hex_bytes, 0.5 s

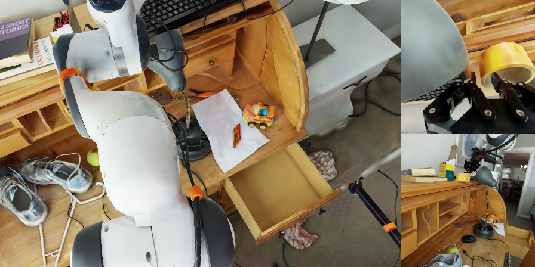R -208 706 688, -13 84 52, -97 -1 -24, 36. Camera 1311, 0 87 49, 100 0 0

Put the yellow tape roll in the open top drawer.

7FA7FF7F9800800800A3C
